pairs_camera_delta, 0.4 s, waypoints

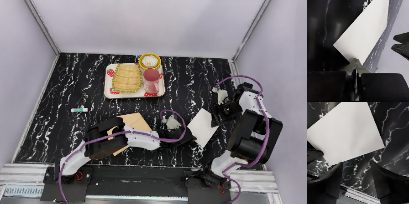R 315 101 893, -31 33 89, 90 -21 39, 60. L 199 177 900, 60 -12 79, 57 -63 -53, 0. Camera 870, 2 -52 -86

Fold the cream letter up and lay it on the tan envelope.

R: position x=-12 y=-42 z=+35 rotation rx=+4.9 ry=-9.3 rz=-26.6 grip=-1 | L: position x=-2 y=+5 z=+7 rotation rx=+0.1 ry=-0.5 rz=+0.2
